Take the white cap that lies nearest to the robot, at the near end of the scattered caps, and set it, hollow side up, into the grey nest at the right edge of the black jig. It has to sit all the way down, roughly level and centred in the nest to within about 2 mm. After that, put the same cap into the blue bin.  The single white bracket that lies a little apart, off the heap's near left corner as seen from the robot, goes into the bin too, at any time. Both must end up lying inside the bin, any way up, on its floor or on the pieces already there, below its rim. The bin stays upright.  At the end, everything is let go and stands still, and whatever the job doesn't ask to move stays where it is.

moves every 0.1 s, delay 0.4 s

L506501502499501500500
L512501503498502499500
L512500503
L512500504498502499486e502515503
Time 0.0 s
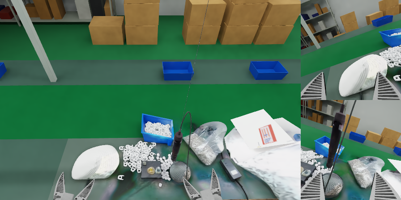C546 R553701334493535593594471518119e534663172 L424706329497543590594531488119e376639191

L514502505497502499486e502517504
L514501506498502499495
L515499506498502499500
L515500505498502499500
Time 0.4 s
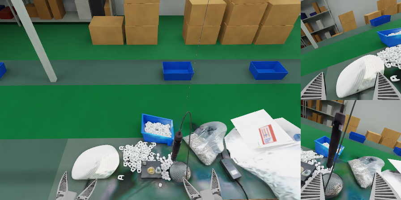C546 R553701334493535593594471518119e534663172 L427706330499545589594530486115e375641193

L515499506498503499490
L515500506497504499490
L514499506498504500495
L515499506498504500500e493508523
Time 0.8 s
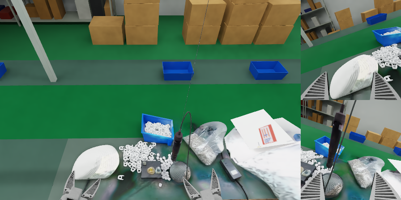C546 R553701334493535593594471518119e534663172 L433708332502549587594528482105e375648196

L515501505497503500500e492507524
L514499507498504500489
L515499507498505500489
L514501506497504500494
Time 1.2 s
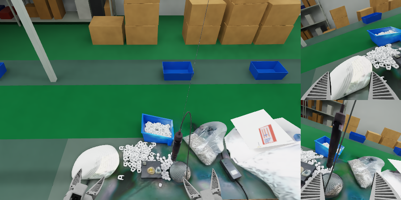C546 R553701334493535593594471518119e534663172 L438708334507552585594526477094e374653201

L512500507497504501500
L510499507498504501500e494502523
L510500507498504501487e493498523
L512502507498505501487
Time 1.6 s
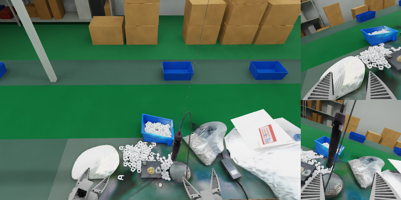C546 R553701334493535593594471518119e534663172 L444709335512556582593523471083e372656209

L513502507497506501495
L513503506496506501500
L509501507498505501500
L509502508498506502486
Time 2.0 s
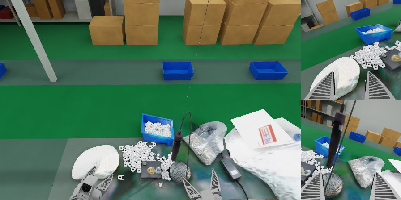C546 R553701334493535593594471518119e534663172 L449710337516560578591522464072e370658218

L512506504496508502486
L511504507496508502494
L511505506496508502500
L507502507498506502500e495483520
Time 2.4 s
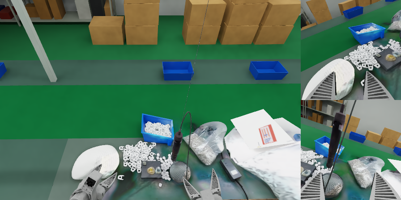C546 R553701334493535593594471518119e534663172 L454712339522564574588521456066e369658228

L507504505497507502491e495480519
L510507504496509502491
L509507507496510503495
L505504507497507502500
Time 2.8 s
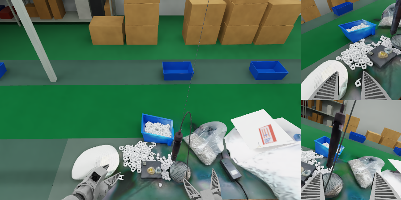C546 R553701334493535593594471518119e534663172 L459714341528569567582519446055e367655237

L503503508497508503500
L506509504496512503500
L502504510498511504500e502495519
L502507507496511505500e503498522
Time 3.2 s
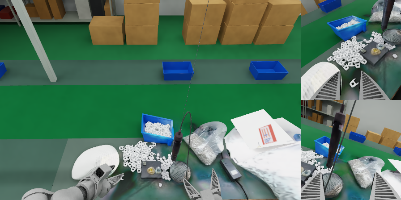C546 R553701334493535593594471518119e534663172 L463718342534573559574517435045e365648246

L504507508496513504500
L500499513499508503500
L499502510499508503500
L502509506497513504500
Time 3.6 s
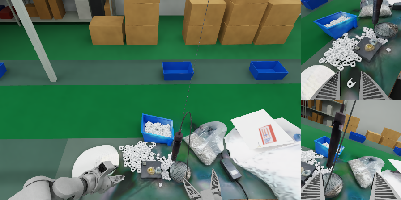C546 R553701334493535593594471518119e534663172 L465723342540579547562514423045e365645253

L501508507497514504500
L501502511498513504500
L502499509499508502500
L502498510500508502500
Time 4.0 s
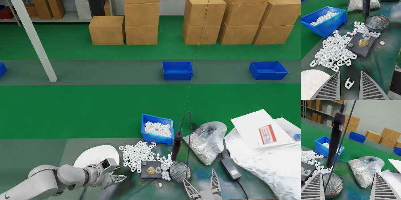C546 R553701334493535593594471518119e534663172 L467727342543583535548512413045e367644261

L501505504499510503500
L502502506499510503500
L502499506499506501500
L502499507500506501500
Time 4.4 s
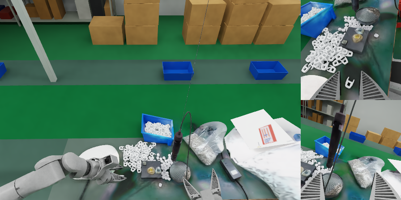C546 R553701334493535593594471518119e534663172 L466731344543587524533509406045e368642269

L501504504499508502500
L502503504499508502500
L502501505499507502500
L501501503499506501500
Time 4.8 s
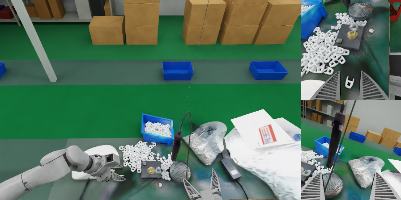C546 R553701334493535593594471518119e534663172 L466733344542589516522507403045e370641275

L501501504500506501500
L500503503500507502500
L501502502499507502500
L502502503499507502500
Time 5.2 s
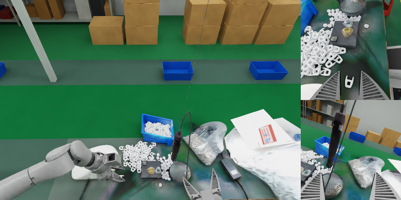C546 R553701334493535593594471518119e534663172 L466735344541591509511505401045e372641279

L501502503499507502500
L501501503500506501500
L501501503500507502500
L500503501498508503500
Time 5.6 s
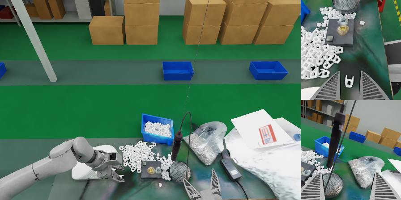C546 R553701334493535593594471518119e534663172 L466737344539592503502503400045e374641283

L501502502498509503500
L501502503499510502500
L502500503500506501500e505490510
L502499503e502491505
